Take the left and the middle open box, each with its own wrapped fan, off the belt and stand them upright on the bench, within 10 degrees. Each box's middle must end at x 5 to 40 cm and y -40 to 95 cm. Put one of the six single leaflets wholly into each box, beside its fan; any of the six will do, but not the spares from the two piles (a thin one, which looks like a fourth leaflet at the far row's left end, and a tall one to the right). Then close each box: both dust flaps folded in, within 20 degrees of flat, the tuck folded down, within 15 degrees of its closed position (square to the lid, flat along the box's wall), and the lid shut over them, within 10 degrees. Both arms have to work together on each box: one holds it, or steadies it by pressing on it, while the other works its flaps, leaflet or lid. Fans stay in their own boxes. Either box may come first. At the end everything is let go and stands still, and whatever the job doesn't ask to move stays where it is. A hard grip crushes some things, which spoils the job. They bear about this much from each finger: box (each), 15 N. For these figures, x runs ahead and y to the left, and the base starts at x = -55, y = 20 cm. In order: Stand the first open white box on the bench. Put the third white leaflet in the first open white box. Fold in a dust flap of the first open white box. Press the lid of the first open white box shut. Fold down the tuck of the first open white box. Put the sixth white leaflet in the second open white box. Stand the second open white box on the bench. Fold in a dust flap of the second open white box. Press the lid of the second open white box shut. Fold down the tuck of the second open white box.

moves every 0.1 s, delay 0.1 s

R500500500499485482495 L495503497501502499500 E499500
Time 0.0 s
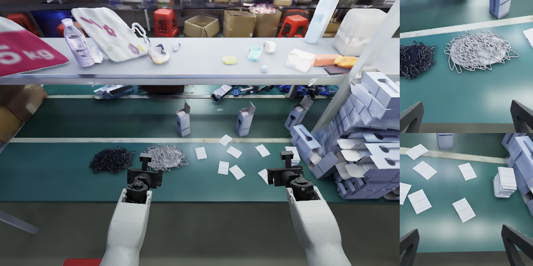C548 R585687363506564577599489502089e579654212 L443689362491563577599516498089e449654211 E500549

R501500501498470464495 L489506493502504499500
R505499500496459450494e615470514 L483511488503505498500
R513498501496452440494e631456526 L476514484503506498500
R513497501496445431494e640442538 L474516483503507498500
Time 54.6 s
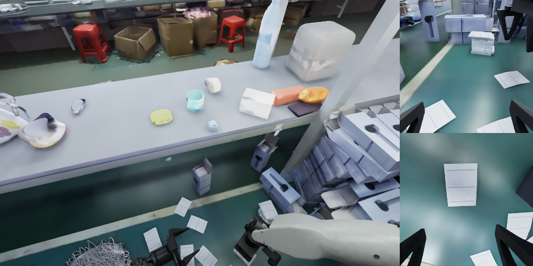C550 R546722292500600501429500430075e635614259 L493720299587516546547500412087e434649186 E500549

L491497526
L491496528500499500500
L489498530
L487500534500499500500
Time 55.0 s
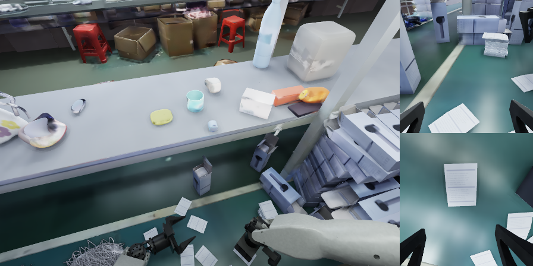C550 R546722292500600501429500430075e635614259 L489719310586516548548499412087e433650194 E500549

L490499526
L491496528501498500500
L491496531
L488499534499499500500
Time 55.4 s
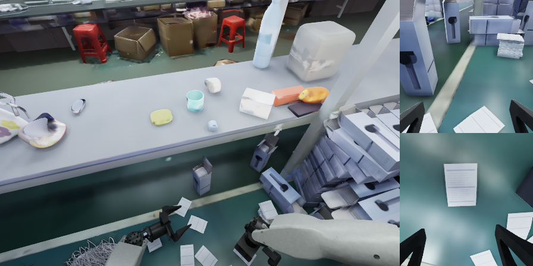C550 R546722292500600501429500430075e635614259 L484718321585517549550500413087e433651203 E500549

L492498525
L492495528
L491497529500499500500
L490500529
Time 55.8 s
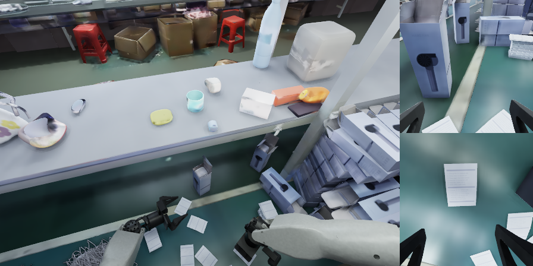C550 R546722292500600501429500430075e635614259 L480718332585518550551499414087e433652212 E500549

L493497526
L494497522
L495498518501499499500
L497500514
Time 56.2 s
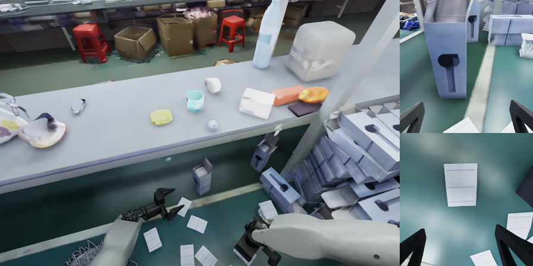C550 R546722292500600501429500430075e635614259 L476717341584518551552500415087e433651220 E500549

L499499511
L500500508
L500499508
L500499508
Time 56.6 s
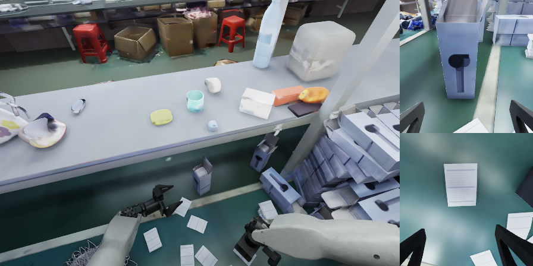C550 R546722292500600501429500430075e635614259 L474717345584518552553500415087e434651224 E500549

L501499508
L501499507500499500500
L502500504
L503501500
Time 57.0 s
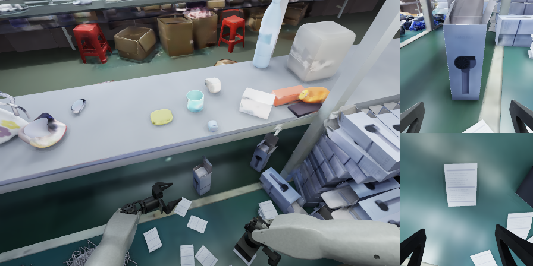C550 R546722292500600501429500430075e635614259 L474717347584518552553500415087e434650226 E500549

L502501500
L502502500
L502502500
L502502500
